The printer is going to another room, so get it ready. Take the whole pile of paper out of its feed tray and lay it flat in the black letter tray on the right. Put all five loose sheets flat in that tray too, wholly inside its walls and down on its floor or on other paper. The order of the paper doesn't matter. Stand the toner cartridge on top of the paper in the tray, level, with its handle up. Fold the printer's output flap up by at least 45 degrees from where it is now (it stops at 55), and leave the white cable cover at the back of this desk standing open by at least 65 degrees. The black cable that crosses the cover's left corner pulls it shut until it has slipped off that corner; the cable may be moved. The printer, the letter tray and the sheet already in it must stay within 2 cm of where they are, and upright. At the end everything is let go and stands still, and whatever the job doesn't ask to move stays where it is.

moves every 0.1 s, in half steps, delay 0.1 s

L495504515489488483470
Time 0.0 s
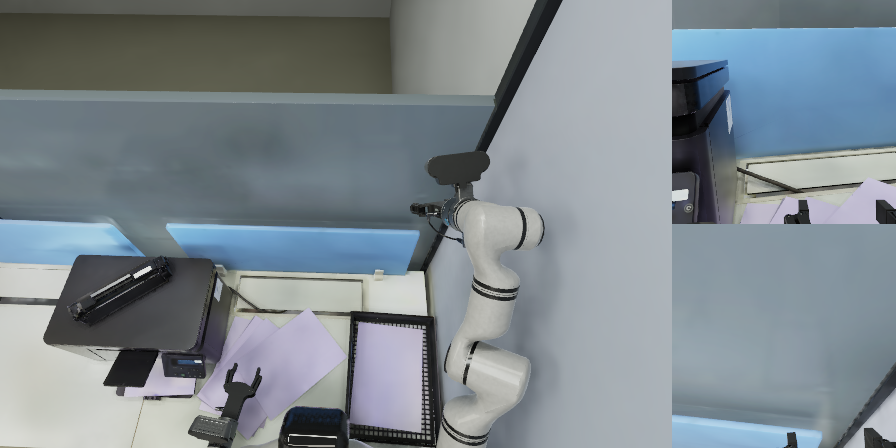C560 R549674362494579561599498513062e550645275 L433791297517527595598501482062e384729212

L491508531481476467470
L486514546470464450480
L486520554464456441495
L499516553463454437500
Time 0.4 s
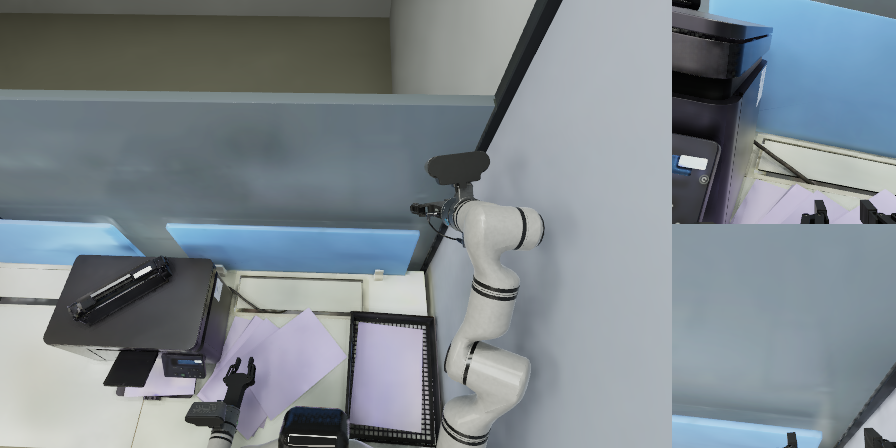C560 R549674362494579561599498513062e550645275 L430793305507539592596474504033e385729213

L511516545461454434500
L531512537461454434500
L544510532461454434500
L560510525461454434500
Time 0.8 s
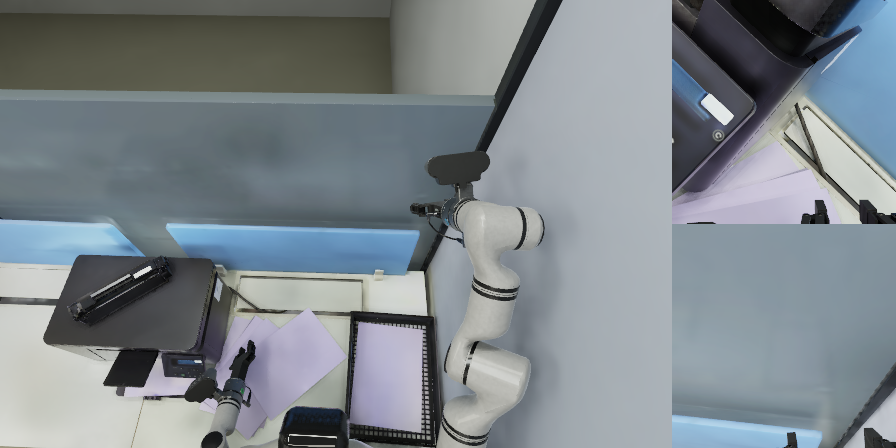C560 R549674362494579561599498513062e550645275 L431795314499561579568442546033e387735222

L565510520462454439500
L553520518461448446500
L535528520457444454500
L515530514462454469500
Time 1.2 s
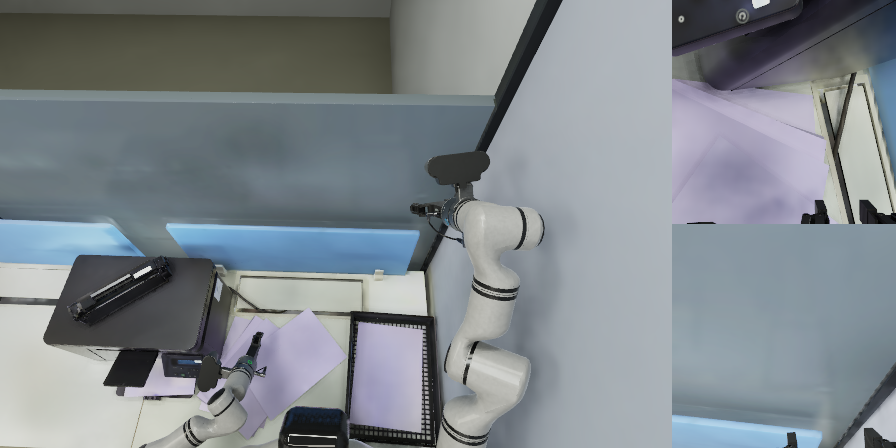C560 R549674362494579561599498513062e550645275 L438799319501580559518441579033e396744239

L508528510469464481500
L496534509464454486500
L495534511456442484500
L517524506451438481500
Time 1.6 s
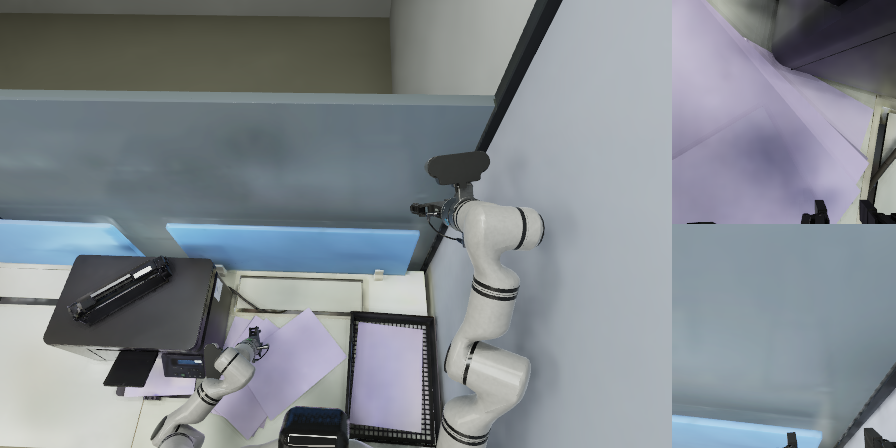C560 R549674362494579561599498513062e550645275 L436806321496593536479464591033e407746255

L532516503451438481500
L534508501462454486500
L529502500472468490500e524460560
L515500499485484495500e505474534
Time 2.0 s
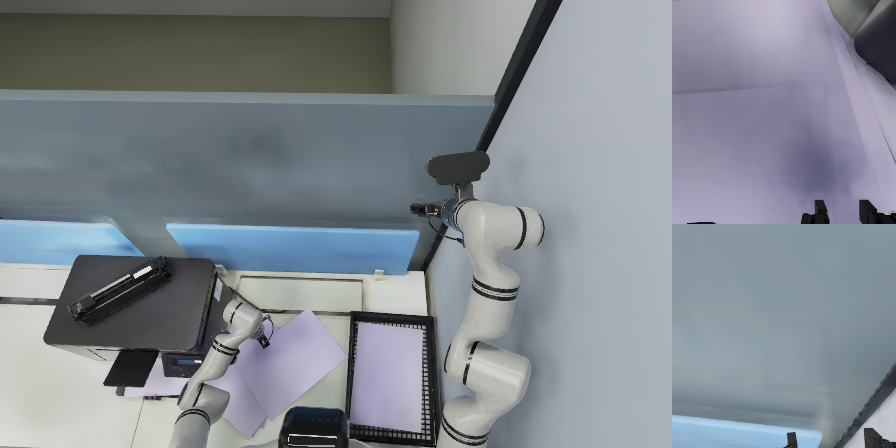C560 R549674362494579561599498513062e550645275 L439810321499600504441496581033e418741272

L502494509
hold
hold
hold
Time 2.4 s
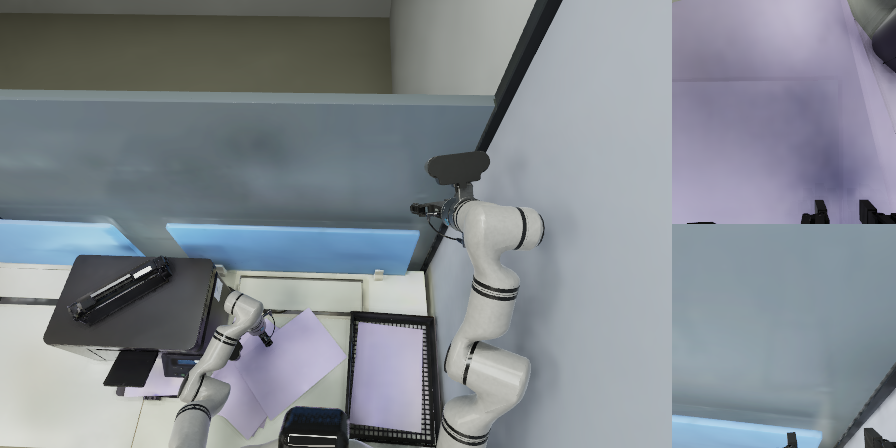C560 R549674362494579561599498513062e550645275 L440809322500600500438500578033e419738276

L502520500
L502542500
L501546496
L501536496
L500526498
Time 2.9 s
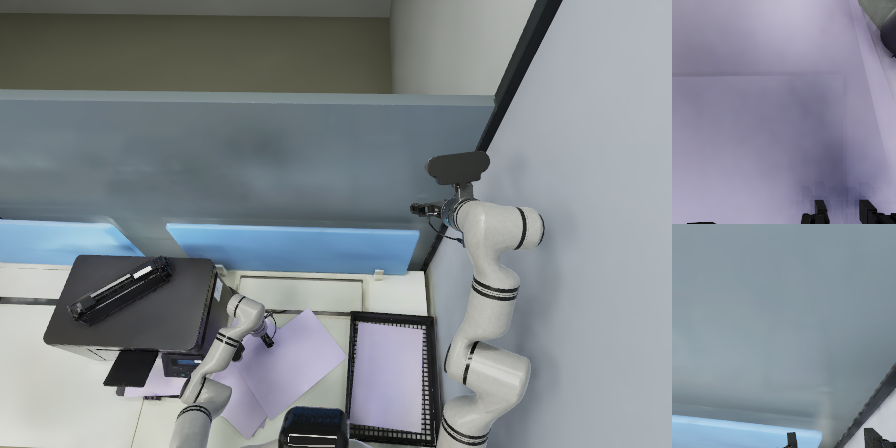C560 R549674362494579561599498513062e550645275 L441816322500600500437500578033e419739274

L500522498
L500512498e492496500
L500506498e489496502
hold
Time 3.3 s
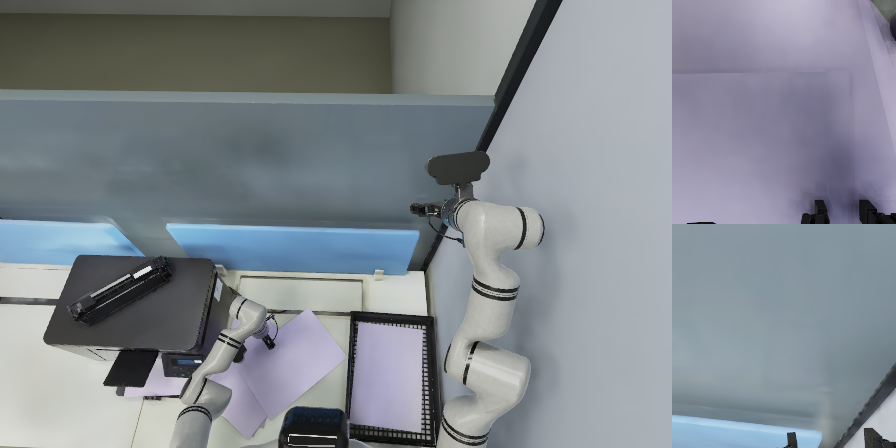C560 R549674362494579561599498513062e550645275 L441819322500600500438500578033e419740274

hold
hold
hold
L500500500500500500468
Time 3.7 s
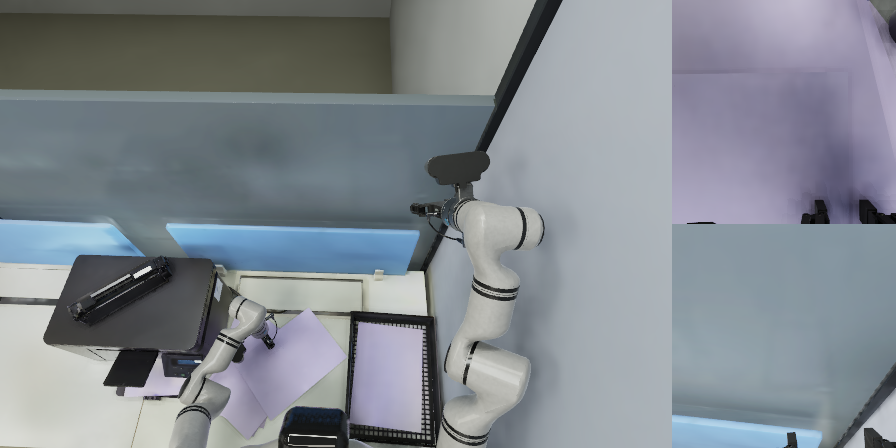C560 R549674362494579561599498513062e550645275 L441819322500600500438500578033e419739274

L500500500500500500468
L500500500500500500479
L500500498500500500493
L500500500500500500493
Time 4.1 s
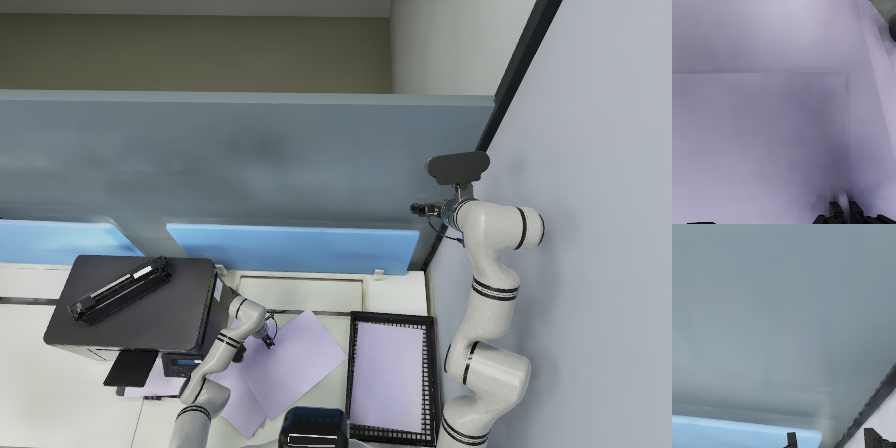C560 R549674362494579561599498513062e550645275 L441819322500600500438500578008e419739274

L500500500500500500493
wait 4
L503472497497500497493
L506442491493498494493
L514416485490490490493
L520406476485482484493
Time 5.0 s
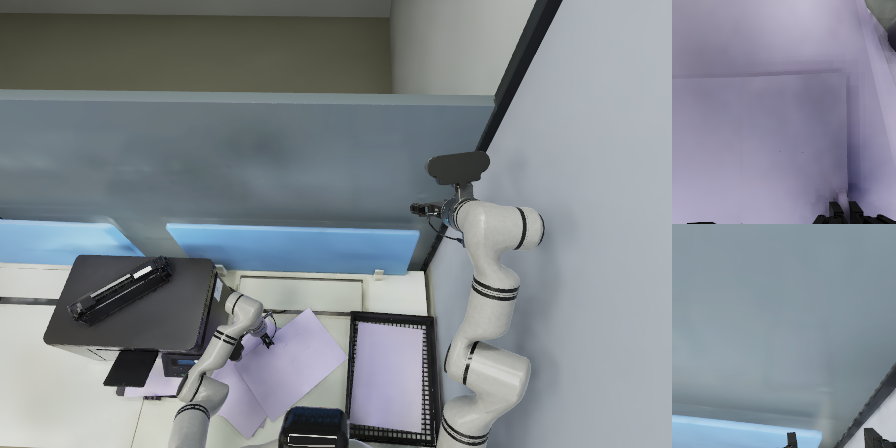C560 R549674362494579561599498513062e550645275 L442812320504600496436505577008e418737276

L528398467482474482493
L533394460478468479493
L541396445479466475493
L545400434483464474493e475500492
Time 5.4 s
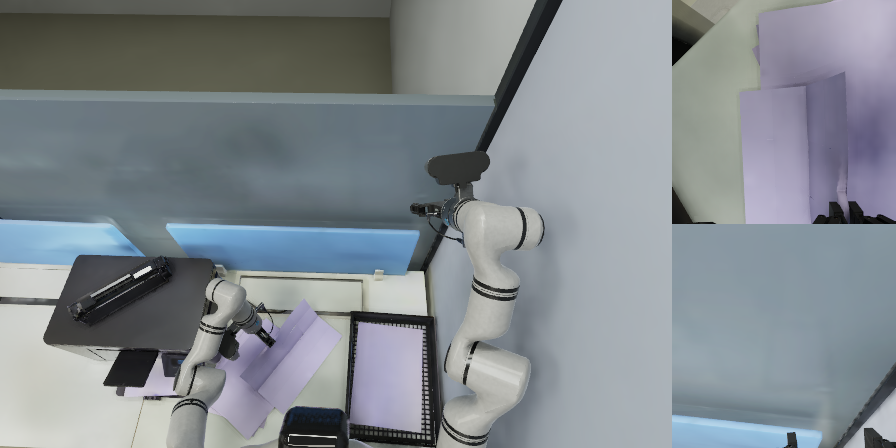C560 R549674362494579561599498513062e550645275 L449791313521597485423525559008e416733280

L550410423484462472493e448502476
L548414420486462472493
L563418436489466477493
L582420454492470480493e502502498
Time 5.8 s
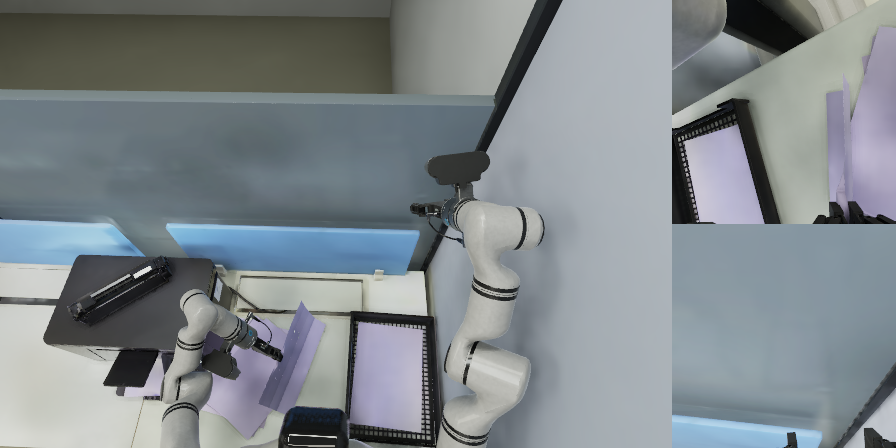C560 R549674362494579561599498513062e550645275 L460772298543589484417546531008e410733277

L602424475496476481493e519492516
L611428489500480484493
L616434493499482485493
L621438490501484486493e543472538
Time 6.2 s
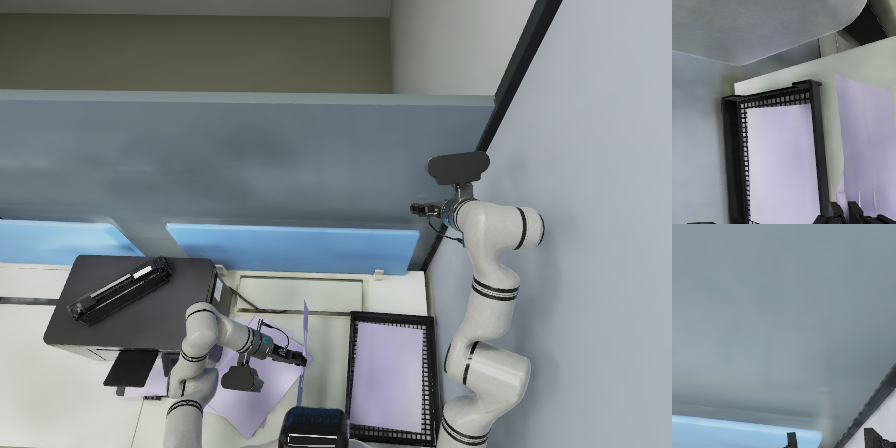C560 R549674362494579561599498513062e550645275 L480757294556583491418556512008e414732280

L627454489500490490493e541466538
L626466493502494492493
L631482492501496494493
L634494486
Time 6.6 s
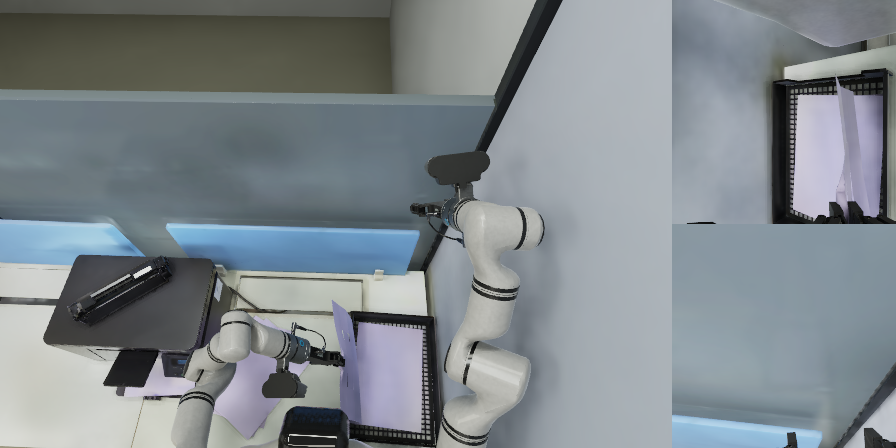C560 R549674362494579561599498513062e550645275 L505749292561579496421561505008e425726287

L636498485e576472517
L636498485501502496493e573464514
L634500488
L632504486
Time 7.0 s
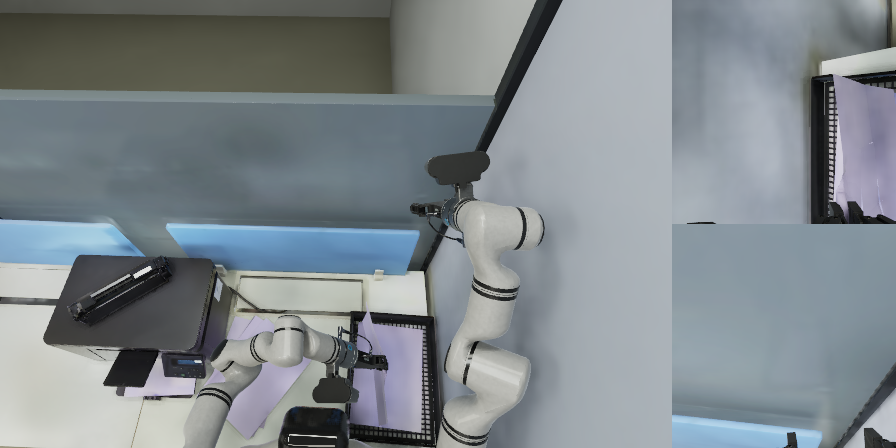C560 R549674362494579561599498513062e550645275 L532749290563578496422563504008e441721290

L614512482501502496493
L596520482e548470496
L577534486e533472499
L571534495
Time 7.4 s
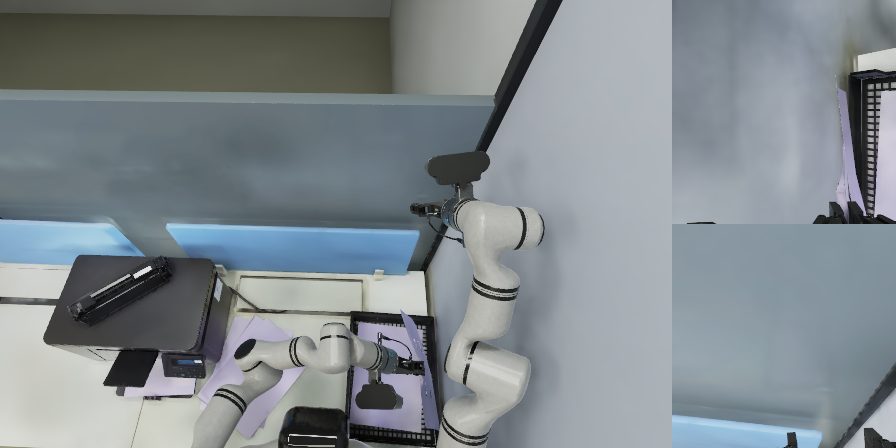C560 R549674362494579561599498513062e550645275 L553753288564577496423564505008e454717288

L556538496
L545536489
L526520493e512486501
L510506494e501484506
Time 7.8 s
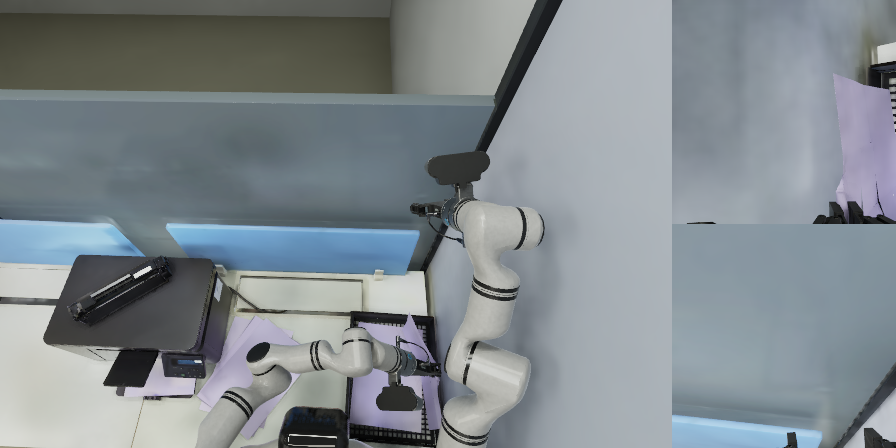C560 R549674362494579561599498513062e550645275 L563760287564577496423564505008e460715286

L502494502
hold
hold
hold
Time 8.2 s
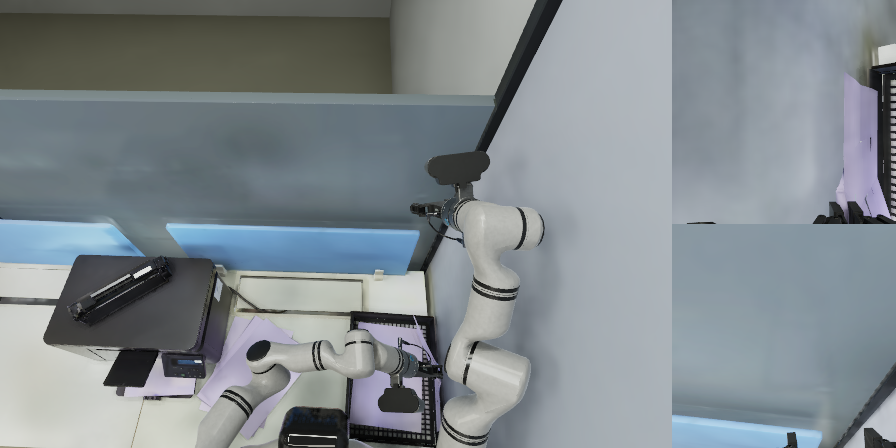C560 R549674362494579561599498513062e550645275 L564760287564577496424564505008e460714287

hold
hold
hold
hold
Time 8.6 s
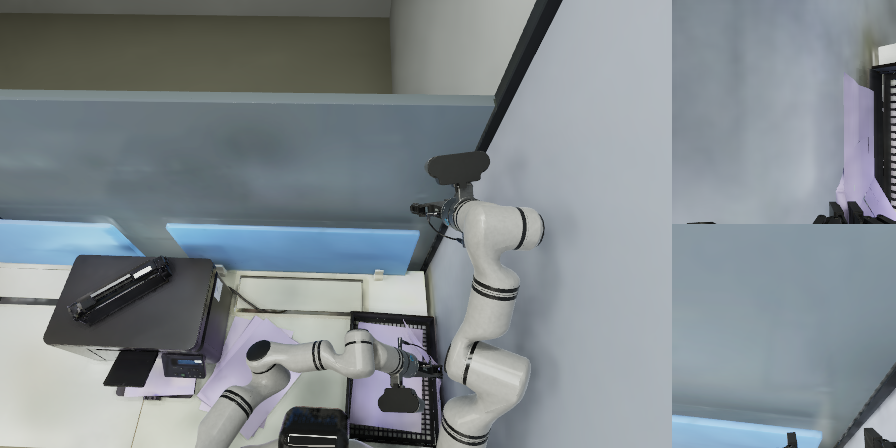C560 R549674362494579561599498513062e550645275 L564760287564577496424564505008e460714287

hold
hold
hold
hold
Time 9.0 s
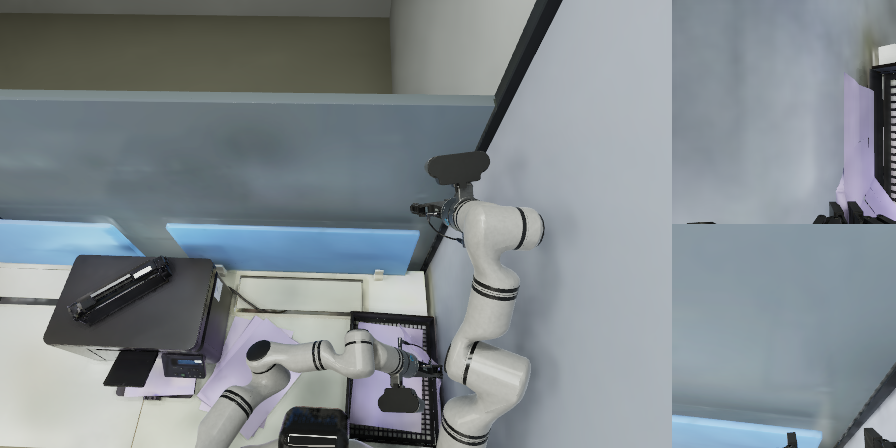C560 R549674362494579561599498513062e550645275 L564760287564577496424564505008e460714287

hold
hold
L516514500
L533528499
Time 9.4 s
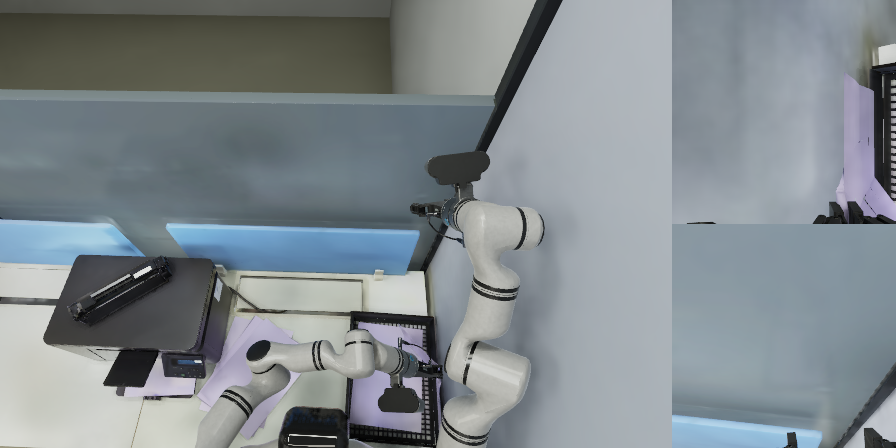C560 R549674362494579561599498513062e550645275 L564761287564576496424564505008e461714287

L524540493
L508544492499502504493e504492501
L476542497498500508493e482490515
L458524507499498506493
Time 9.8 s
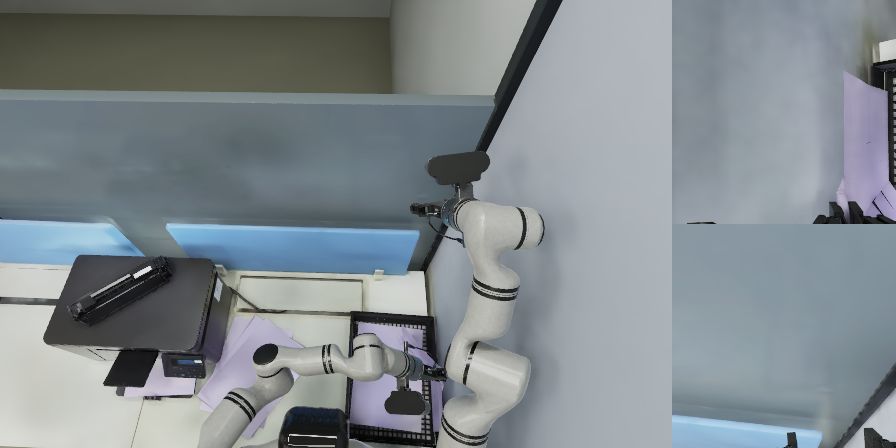C560 R549674362494579561599498513062e550645275 L568768286563577496423563506008e463714285

L441522510501498506493
L430526509500498510493
L422532510501500515493e452490524
L417538513500498516493e452484524
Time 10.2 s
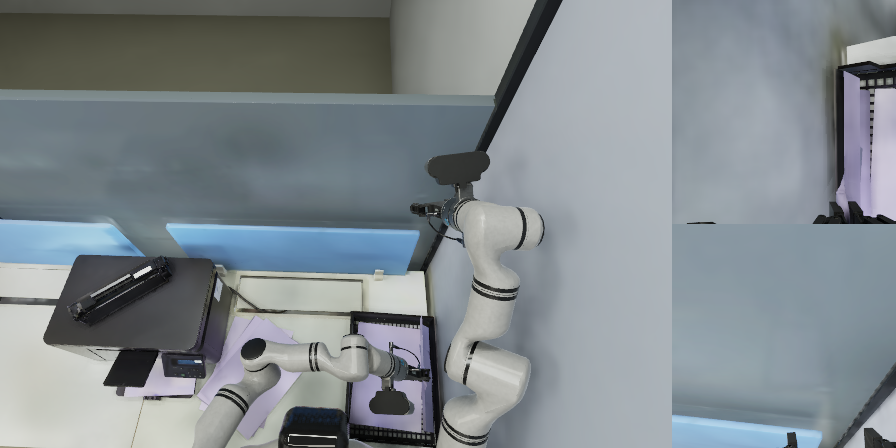C560 R549674362494579561599498513062e550645275 L556773287558582496419558506008e455715289

L431530514501498513493
L444526510499498512493
L471516504498500508493
L489506502
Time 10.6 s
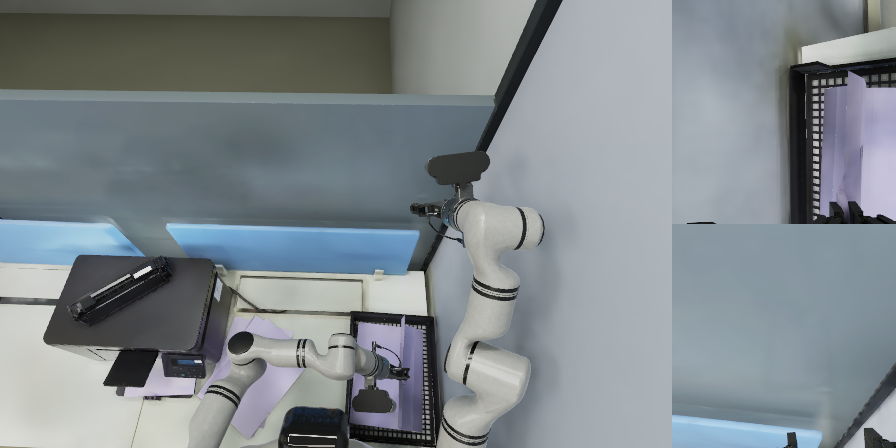C560 R549674362494579561599498513062e550645275 L543779289550586497414550506008e449713292

hold
hold
hold
hold
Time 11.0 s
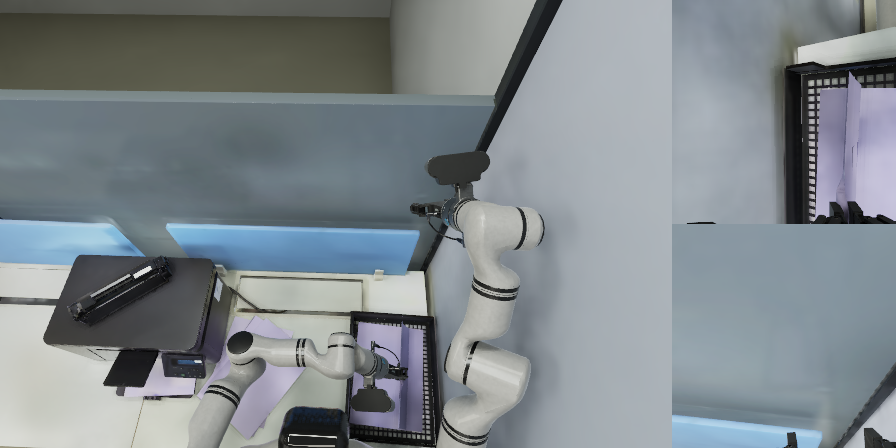C560 R549674362494579561599498513062e550645275 L543779289550587497414550506008e448713292

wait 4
L475518501502500509493
L450538503502500517493
L427558505502500527493
L419568507501498533493
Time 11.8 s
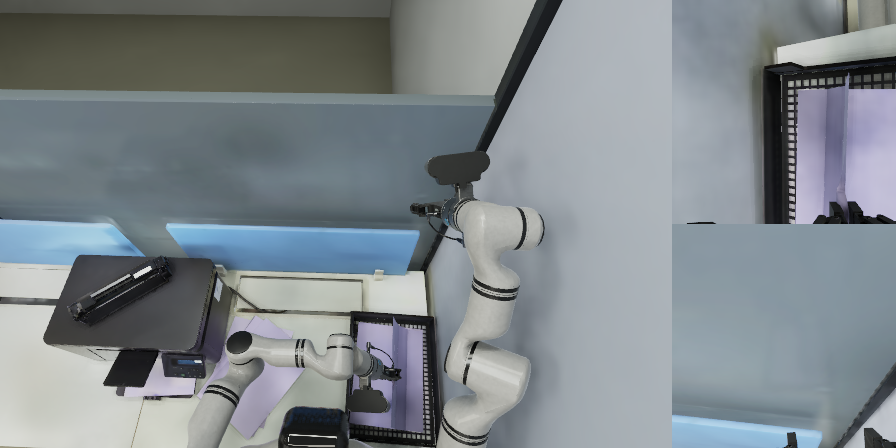C560 R549674362494579561599498513062e550645275 L536785289542591497410542507008e448713292

L423578506502498535493
L436580500503502533493
L456576496502504529493
L468570495501502525493e549502480
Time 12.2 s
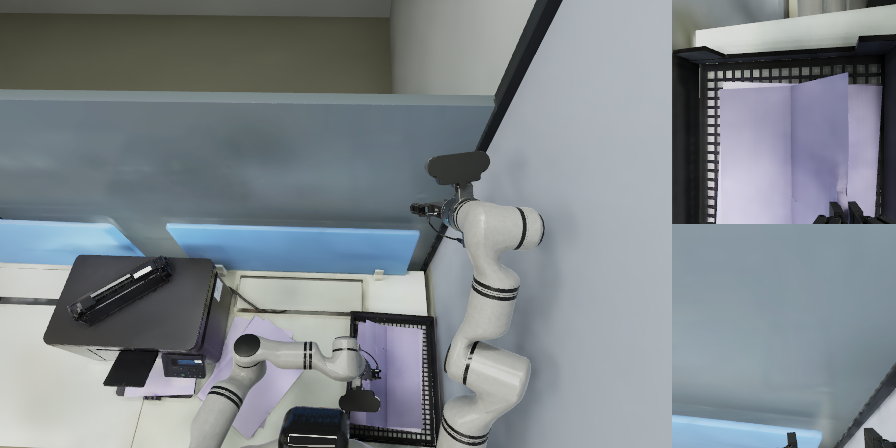C560 R549674362494579561599498513062e550645275 L522799291522598499403522506008e450714291

L479558491502502521493e547498480
L489546494500502516493
L497526493500502508493
L502510492
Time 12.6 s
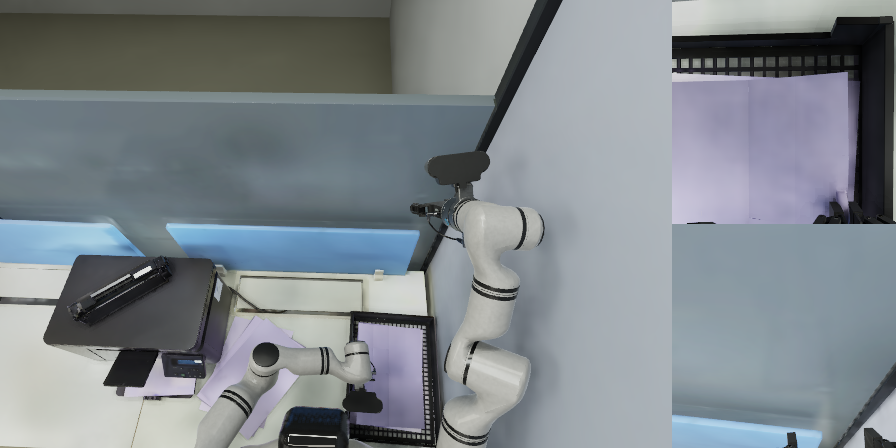C560 R549674362494579561599498513062e550645275 L515812291505600500400505506008e459715287

L505500495
L503500497
hold
hold
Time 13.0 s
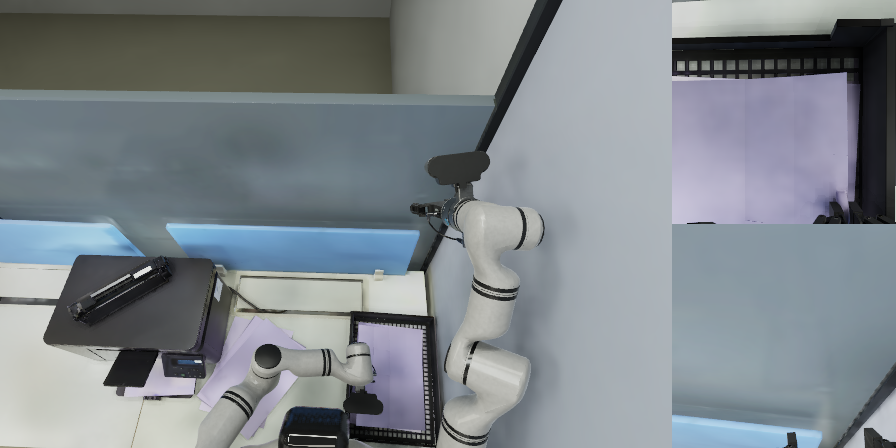C560 R549674362494579561599498513062e550645275 L515812290505600500400505506008e460715286

L502500500500500500514
L502500500500500500508
L502500500500500500506
hold
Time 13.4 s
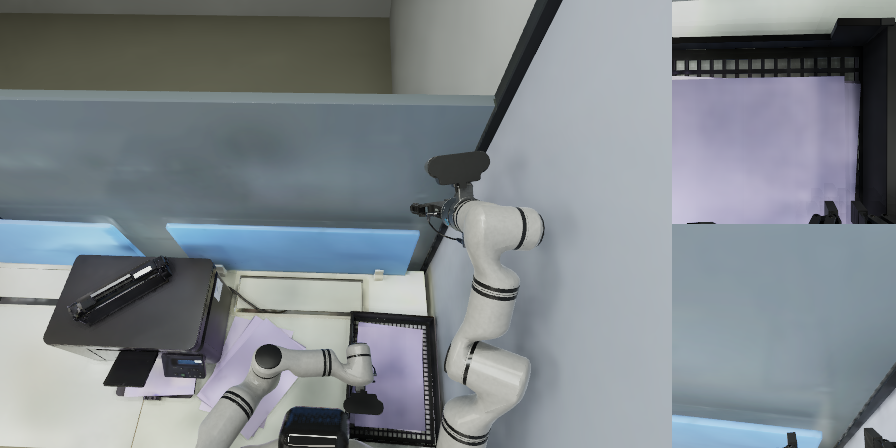C560 R549674362494579561599498513062e550645275 L516813291505600500400505506016e461715286

hold
hold
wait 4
L506468501500494498540
L510438502500488498540
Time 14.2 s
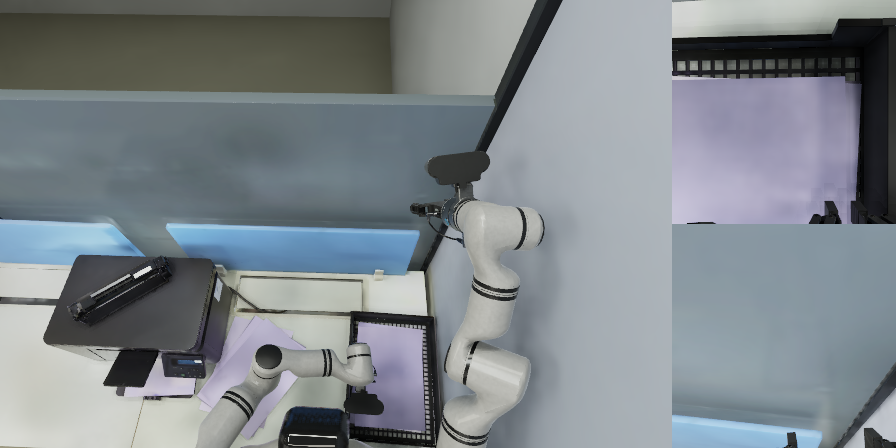C560 R549674362494579561599498513062e550645275 L516812290505600500400505506021e460715286

L490420508500464498533
L467420511502442498515
L436450513502426500505
L415480514502416502500
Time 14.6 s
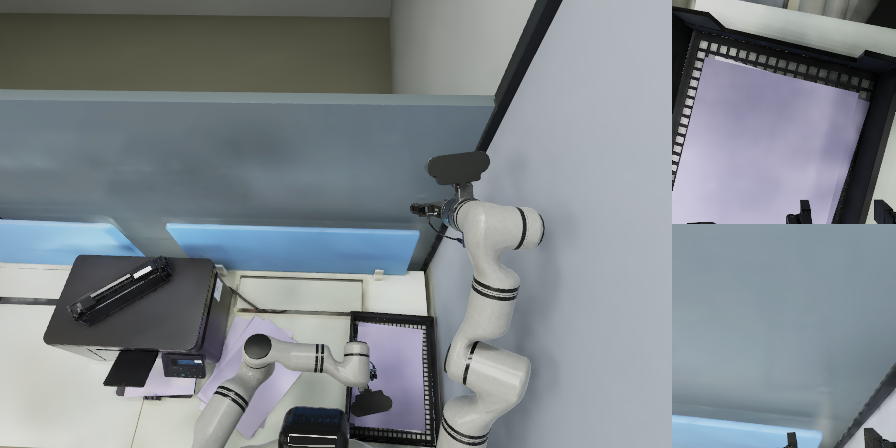C560 R549674362494579561599498513062e550645275 L514797289507600501404507474059e455709291

L401496511499414504500
L404496510500414502500
L404502508500412502500
L405508504500412502500
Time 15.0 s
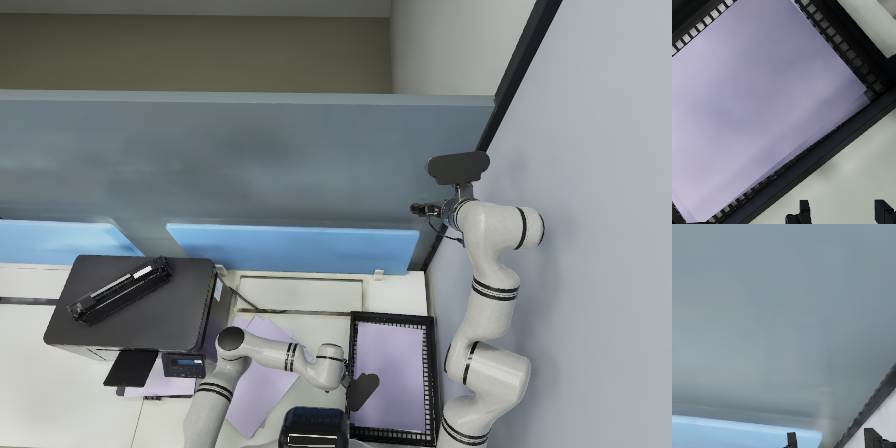C560 R549674362494579561599498513062e550645275 L496795290505600504438506421060e441711294

L407516496497412503500
L408520490498412502500
L409528484498412502500
L410534482496412501500e422564456
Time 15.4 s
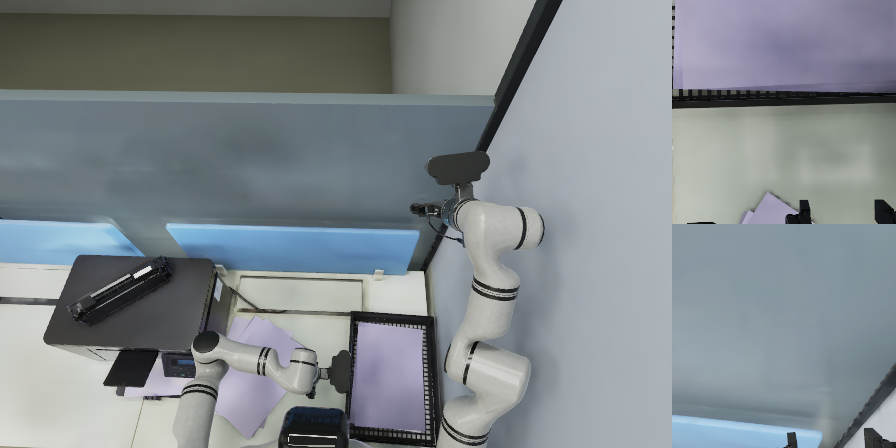C560 R549674362494579561599498513062e550645275 L479798288502600504499504400060e426718292

L410536480496412501500e421568442
L411538474496410501500
L417534476496416499500
L420532480496422499500
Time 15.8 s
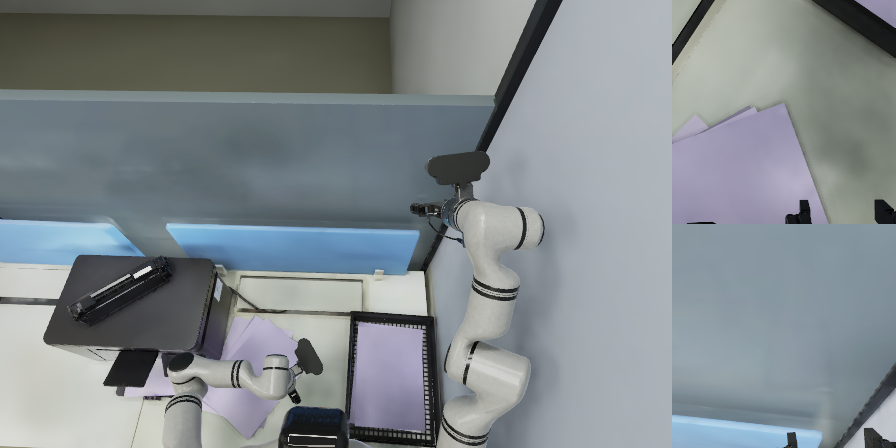C560 R549674362494579561599498513062e550645275 L462805284500600502559501419060e411729282

L438524484498442502500
L455516488498460502500e468526450
L479508493500480500500e486518468
L489506494500492502500
